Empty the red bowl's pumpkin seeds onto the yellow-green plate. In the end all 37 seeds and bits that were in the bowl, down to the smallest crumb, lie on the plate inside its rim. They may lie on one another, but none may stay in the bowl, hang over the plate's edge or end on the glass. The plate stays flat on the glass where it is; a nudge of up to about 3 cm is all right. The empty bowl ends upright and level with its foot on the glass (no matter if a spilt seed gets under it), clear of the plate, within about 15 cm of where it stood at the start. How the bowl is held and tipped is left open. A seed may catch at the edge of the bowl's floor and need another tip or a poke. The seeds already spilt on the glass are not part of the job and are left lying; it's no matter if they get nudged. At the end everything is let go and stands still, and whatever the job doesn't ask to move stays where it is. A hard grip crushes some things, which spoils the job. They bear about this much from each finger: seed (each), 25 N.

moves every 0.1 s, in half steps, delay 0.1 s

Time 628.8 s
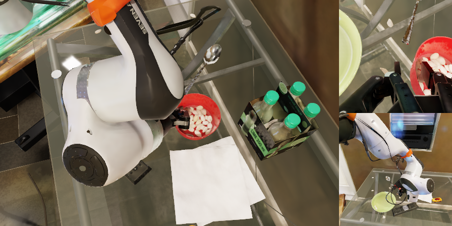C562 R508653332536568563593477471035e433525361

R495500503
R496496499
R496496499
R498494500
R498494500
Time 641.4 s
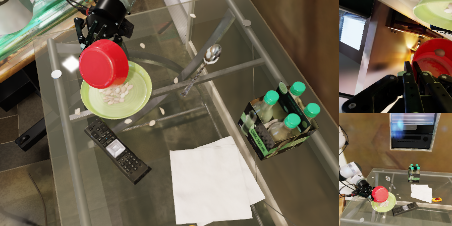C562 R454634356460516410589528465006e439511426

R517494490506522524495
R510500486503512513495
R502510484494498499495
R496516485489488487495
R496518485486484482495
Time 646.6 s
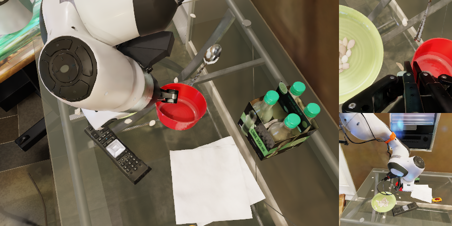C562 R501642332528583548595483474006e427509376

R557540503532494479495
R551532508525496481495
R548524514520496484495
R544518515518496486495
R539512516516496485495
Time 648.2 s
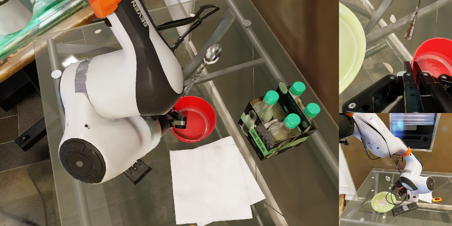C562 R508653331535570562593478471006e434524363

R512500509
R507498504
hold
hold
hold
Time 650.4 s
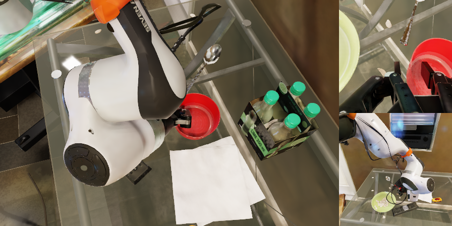C562 R509650331537568563593475472037e433523363

R465376457499500504540
R461368456499500506540
R468406472500500508534
R476446488500500510525
R483484502499500512517
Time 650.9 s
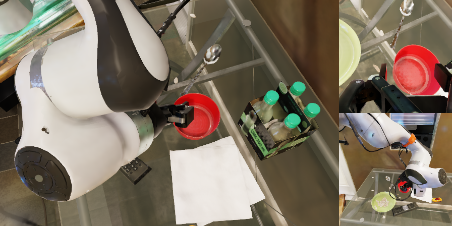C562 R506629323539567563592472472079e428516364

R486506507499500512508
R487510509499500512500
R488510507500500510500
R492508508500502508500
R495504505501502506500
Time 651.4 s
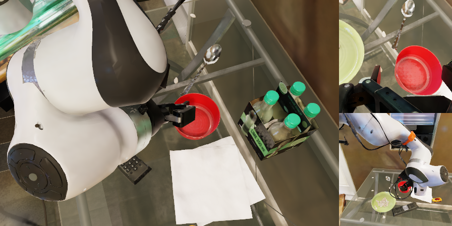C562 R505630324537568563593476472088e427515365

R496502501
hold
hold
hold
hold
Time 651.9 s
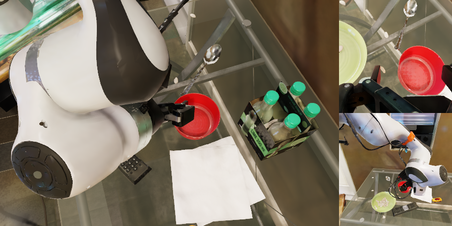C562 R504630324536568564593478472088e427515365

hold
hold
hold
hold
hold
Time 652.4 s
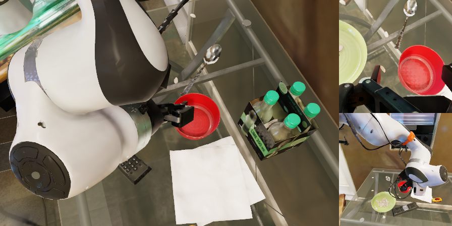C562 R504630324536568563593477472088e427515365

hold
hold
hold
hold
hold
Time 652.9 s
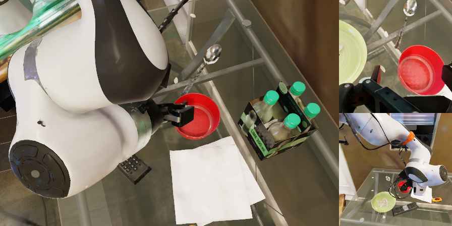C562 R504630324536569563593477472088e427515365

hold
hold
hold
hold
hold
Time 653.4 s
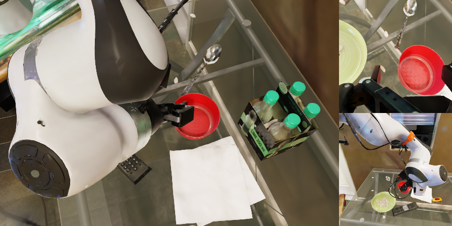C562 R504630324536569563593477472088e427515365

done
